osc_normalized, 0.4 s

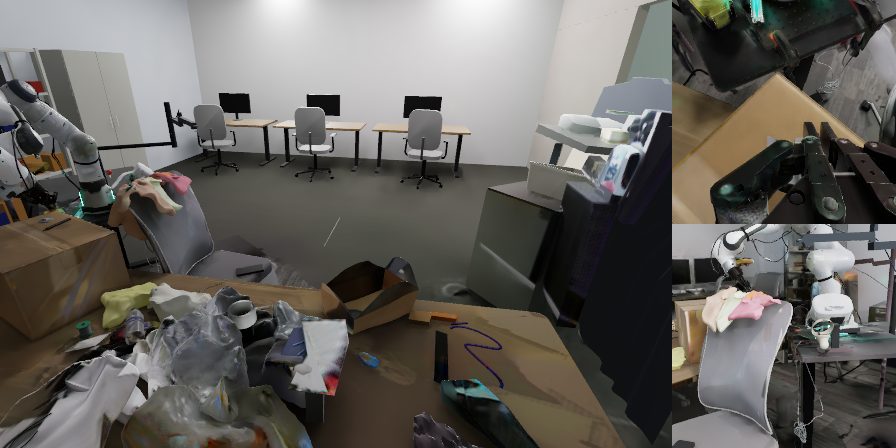R 413 -171 338, -54 28 -79, 42 91 3, 8. Camera 2252 -27 867, -73 55 -41, 60 80 0

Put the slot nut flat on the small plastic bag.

[0.100, -0.110, -0.100, 0.002, 0.005, -0.021, 0.99]
